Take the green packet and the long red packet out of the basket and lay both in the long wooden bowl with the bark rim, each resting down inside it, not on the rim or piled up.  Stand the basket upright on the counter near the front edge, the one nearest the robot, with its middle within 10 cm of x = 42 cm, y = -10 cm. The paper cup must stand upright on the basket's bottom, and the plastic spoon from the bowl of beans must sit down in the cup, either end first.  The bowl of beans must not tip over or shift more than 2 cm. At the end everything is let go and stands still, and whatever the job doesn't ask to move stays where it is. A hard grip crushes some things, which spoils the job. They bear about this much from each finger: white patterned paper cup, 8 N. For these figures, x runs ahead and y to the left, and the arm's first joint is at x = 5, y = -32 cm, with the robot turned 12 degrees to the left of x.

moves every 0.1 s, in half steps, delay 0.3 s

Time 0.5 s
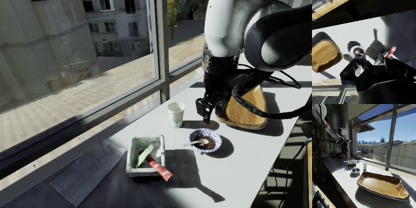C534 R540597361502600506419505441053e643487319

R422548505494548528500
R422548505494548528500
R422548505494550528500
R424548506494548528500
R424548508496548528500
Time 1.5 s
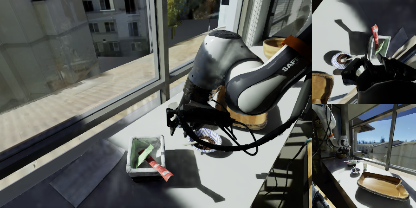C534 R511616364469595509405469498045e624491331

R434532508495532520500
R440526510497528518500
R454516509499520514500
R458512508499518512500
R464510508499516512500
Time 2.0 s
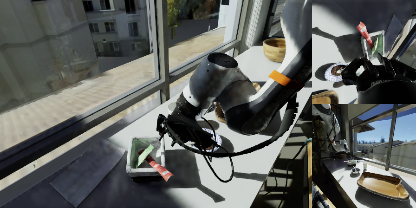C534 R501624364459590516413456521045e613496336

R466508508501514512500
R472506506500510508500
R474506506500510508500
R472504506500510508500
R472506508501510510500
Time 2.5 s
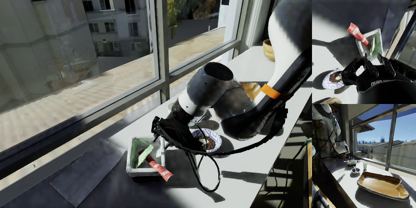C534 R496627365456587520418452531045e606500333

R470508506499510510500
R476506505500508508500
R480502505500504506500
R484498505
R486494505
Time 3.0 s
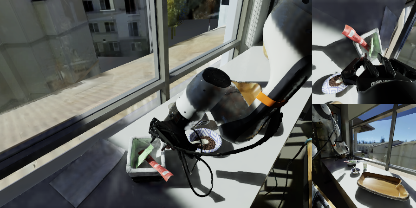C534 R493628365454586522422449535045e602501330

R488494505
R490494505
R492496504
R496500502
hold
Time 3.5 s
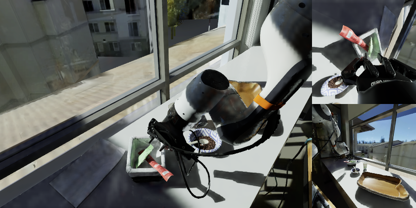C534 R492628366453585523423448536045e601502329

hold
hold
hold
hold
hold
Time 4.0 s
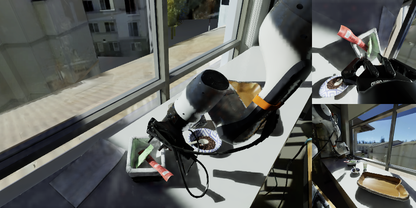C534 R491628366452585523423447536045e599503329

R488520505
R477540509
R469556512
R467562514
R467558516
R475540514
R477530511
R478522507
R480520505
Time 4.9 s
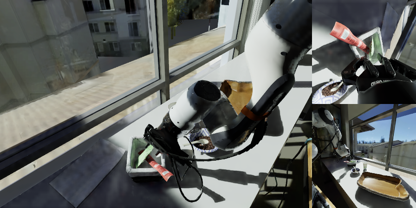C534 R487637367453585523422447535045e593509329

R482520503
R484520503496504502500
R484520503496504502500
R484520503496504502500
R488516503
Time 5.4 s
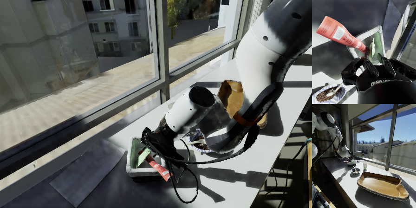C534 R485641369453585524422447534045e589513329

R490510503
R494506502
R494504500
R496504500
R496504498
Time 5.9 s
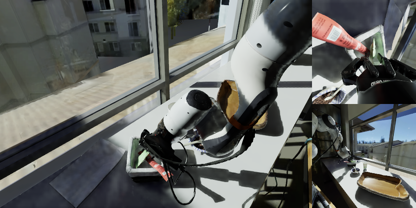C534 R483644369452585524423447534045e586515329

R498504498
R498504498
R498502498
R500502498
hold
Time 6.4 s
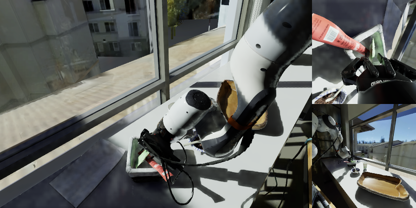C534 R483644370452585524424447537045e586516330

hold
hold
hold
R502502498500500498460
R502502498500500498460
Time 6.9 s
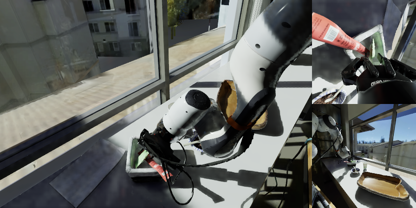C534 R482644370452585523424447537045e586516330

R502502500500500498460
R502498504500500500469
R502496506500500500480
R502496506500502500485
R502498506500500500485
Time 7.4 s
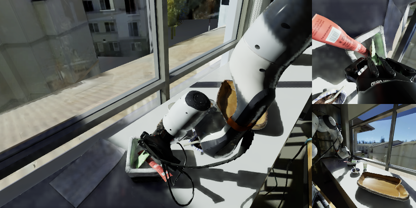C534 R482644369452585523423447536018e586516330

R502498504500500500486
R502498502
hold
hold
hold
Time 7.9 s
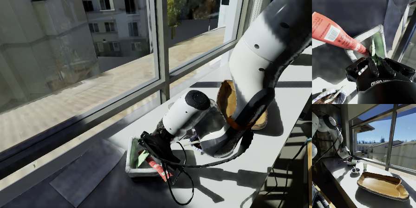C534 R482644370452585523423447537015e586516331

R508472496
R514448493
R522424493
R532408494
R542404498
R548404499
R552406503
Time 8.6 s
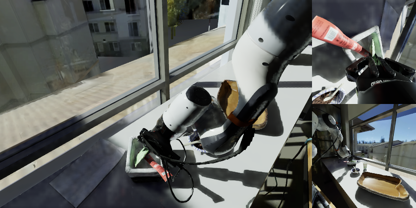C534 R482639370451584523424446536014e589513331

R554410505
R546436503
R538462500
R528484494
R520498493
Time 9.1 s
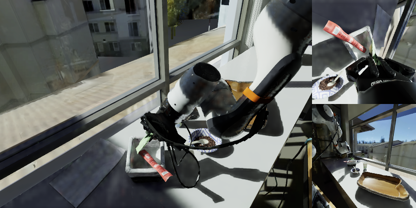C534 R486623371450584523424445536014e600503333

R516500493
R512498495
R508494500
R504494502
R502496500
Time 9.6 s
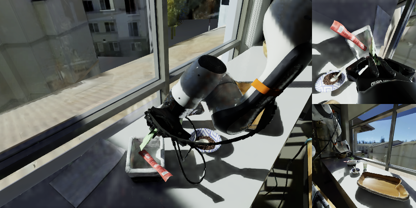C534 R489620371452585522423447536013e605500334

hold
hold
hold
hold
hold
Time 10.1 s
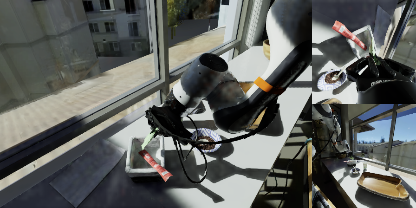C534 R490619371452585523423447536013e607499334

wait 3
R498500502
R498500504
R517500523500498500490
R539500542500494502490
R553500553500492504490
R559496555500490506490
R557492545500488508490
R550490533498488508490
R544488525498490508490
R537486524498490508490
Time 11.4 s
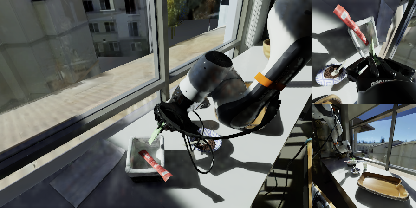C534 R497621379452585522422448534013e609499338

R535486524500492508490
R533488524500492508490
R531488524500492508490
R531488522500492508490
R532488526501492510490
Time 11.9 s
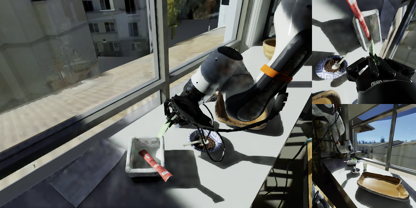C534 R506621386451585519421447530013e616497345

R532488526501492510490
R532488528501490510490
R530488528501490510490
R528490530501488510490
R528492532501488510490
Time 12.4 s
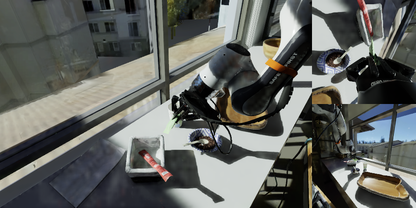C534 R513621392449584518420446528013e622497351

R528494534499488512490
R530492536499488512490
R535492542499488512490
R537490544499488512490
R543490550499486512490
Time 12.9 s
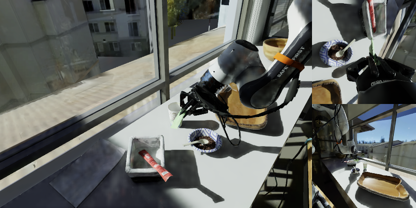C534 R521621399448584516420446524013e631497357

R545490555499486512490
R548486559499484512490
R548484561499484514490
R546480563499484516490
R544478566499486518490
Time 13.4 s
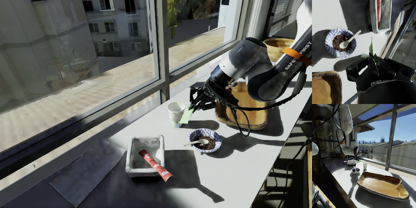C534 R532622408446583513419445519013e645501367

R544474570499486518490
R544472574499486518490
R545470576501486518490
R545468579501486518490
R547468579501488518490
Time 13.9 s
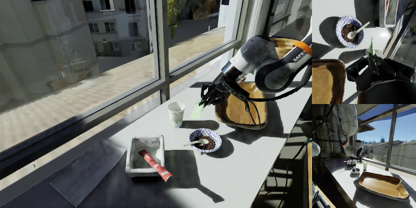C534 R546624418444583507418444513013e665510375

R549468581501488518490
R551468583503488518490
R553468585503490518490
R555466585503490518490
R555466585501490516490
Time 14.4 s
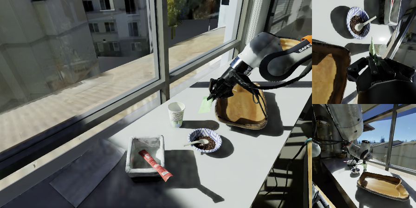C534 R557625429441581501419441506013e684523378

R557468587501492516490
R559468589501492516490
R561470589503492516490
R563470588503492514490
R567470590503492514490
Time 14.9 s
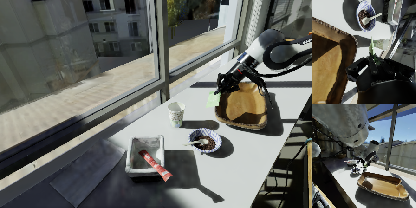C534 R569625440439579496421438499013e697535377

R569472590503492514490
R570472592503494514490
R572474592503494514490
R574478592503494512490
R576480592503494512490
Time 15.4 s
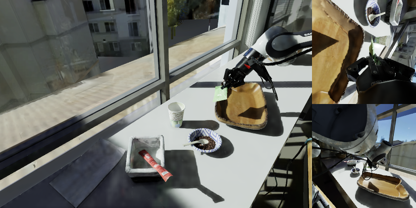C534 R581624452436576490424436493013e702543377

R576486592503494512490
R574492592503494512490
R578506598503494514490
R582522597501494516490
R500500500500500500490
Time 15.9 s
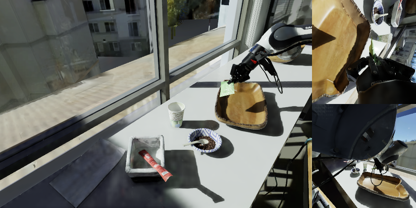C534 R593623463436575485426434487013e703547378

R500500500500500500490
R493498490
R504494504
R515492517502508498490
R519490523504510498490e508500492
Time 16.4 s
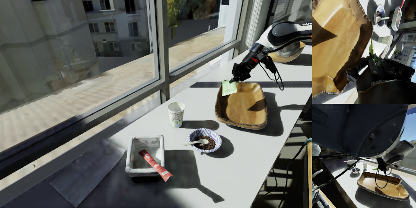C534 R594624464437575480427434482013e701547380

R519490523504510498490e508500494
R515492521502508498490
R507494516502506498490
R501498510
R498502504
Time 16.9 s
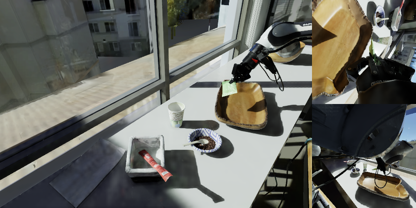C534 R595624464436575480427434483013e701547379

R498504502
R498504500
R496502500
R496502498
R496502498
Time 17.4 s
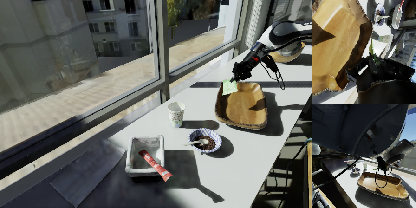C534 R596623465437575482426434484013e701547379

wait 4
Re490476501
Re476450499
Re462424500
R506502498e446402499
R512498501504496494490e434388496
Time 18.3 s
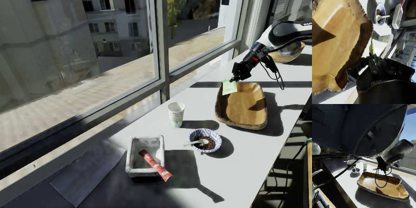C534 R595623465436575483426434484013e701546379

R512494501506498492490e426386494
R510494501504498494490e421394493
R506498498e421406493
R504504496e422422495
R498508496e424438496
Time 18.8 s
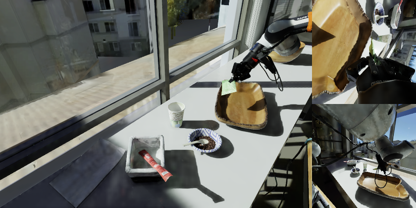C534 R595623466435574482427433485013e693533379

R494508494e424448498
R492508494e422456499
R490504495e418458499
R492500494e414460497
R492496492e408462495
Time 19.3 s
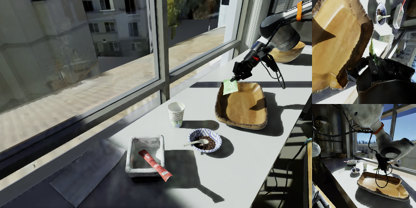C534 R597623466438576483425435484013e677518378

R494490494e407466493
R494488498
R494490502
R496498500
R500506500
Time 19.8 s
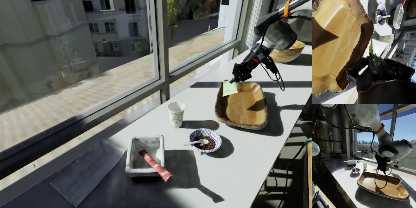C534 R596624465437576483426435484013e663511378

R502510502
R498508502
R494506502
R492504502
R494504504
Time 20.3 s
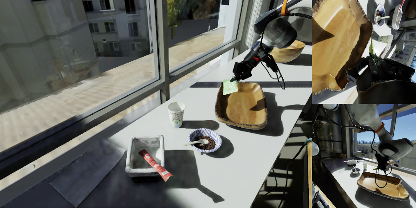C534 R596622465437576482426435484013e658509377

R496502504
R500502504
hold
hold
hold
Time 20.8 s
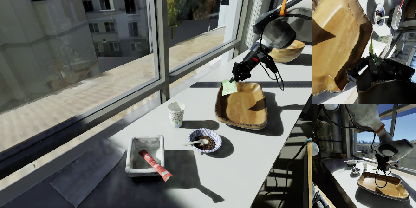C534 R595623465436575482427434484013e658510377

hold
R521504519
R538510540502500504490
R555520555502500506490
R562528562500498508490
R564540562500496508490
R562546562500496508490
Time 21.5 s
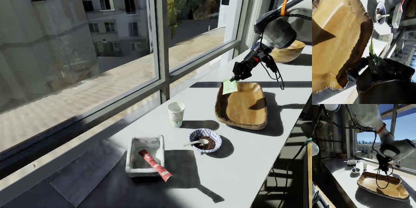C534 R598623468436575483427433484013e659512379

R556554561500494506490
R554560559500494502490
R547562553
R539558546
R530550536
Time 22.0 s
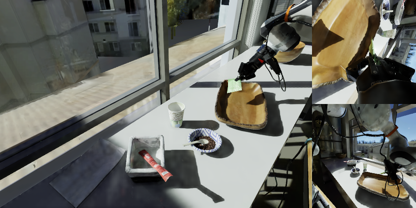C534 R608629478432571485430430484013e664521385

R520534525
R515530519
R515526515500496496490
R515524513500496496490
R515524511500496496490
